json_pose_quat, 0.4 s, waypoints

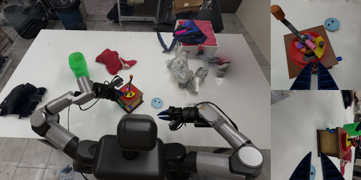R 271 -167 157, 17 79 -59, 46 46 76, 18. L 397 87 198, 37 -58 -73, -84 -54 0, 10. Camera -130 -32 1051, 55 3 -83, 5 -100 0
{"right": {"position": [0.271, -0.167, 0.157], "rotation": [0.034, -0.252, -0.854, -0.453], "gripper": 0.018}, "left": {"position": [0.397, 0.087, 0.198], "rotation": [0.179, 0.816, -0.445, 0.323], "gripper": 0.010}}

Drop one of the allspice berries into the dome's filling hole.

{"left": {"position": [0.405, 0.088, 0.200], "rotation": [0.184, 0.810, -0.448, 0.329], "gripper": 0.000}}
